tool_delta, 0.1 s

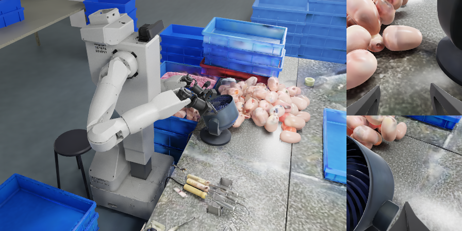R 217 898 1331, 81 57 13, 16 0 -99, 0. L 247 1058 1700, 75 45 -49, -55 1 -83, 60. Camera 1166, 0 56 83, 100 0 0

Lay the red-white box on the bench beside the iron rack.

R476527486498493502504 L505468501514496491510
